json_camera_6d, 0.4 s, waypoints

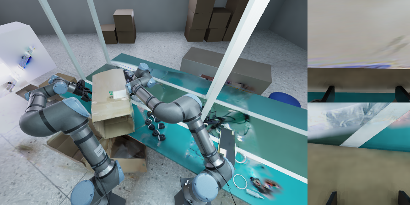R -225 -95 1181, -48 58 65, 30 81 -50, 88. L -524 -43 1109, 59 38 71, 31 70 -64, 88. Camera 989, -1 -66 -75
{"right": {"position": [-0.225, -0.095, 1.181], "rotation": [0.825, 0.046, 0.564, 0.300, 0.810, -0.504], "gripper": 0.088}, "left": {"position": [-0.524, -0.043, 1.109], "rotation": [0.742, -0.600, -0.298, 0.313, 0.704, -0.638], "gripper": 0.088}}

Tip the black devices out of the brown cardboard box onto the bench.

{"right": {"position": [-0.232, -0.090, 1.180], "rotation": [0.823, 0.051, 0.566, 0.300, 0.806, -0.510], "gripper": 0.088}, "left": {"position": [-0.521, -0.044, 1.114], "rotation": [0.739, -0.601, -0.305, 0.308, 0.703, -0.641], "gripper": 0.088}}
